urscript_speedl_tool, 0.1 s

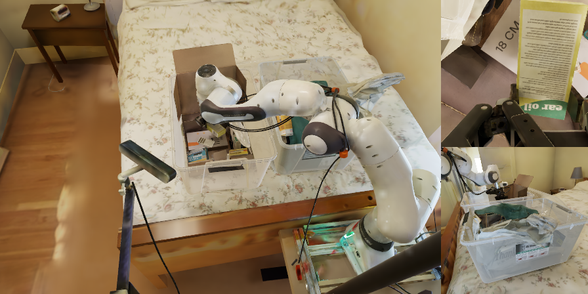R -51 1034 855, -1 99 13, -70 9 -71, 49. Camera 1103, 0 82 57, 100 0 0

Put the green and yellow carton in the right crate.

speedl(in_tool([0.000, -0.002, 0.003, -0.01, 0.00, -0.03]), a=5)
rq_move(229)
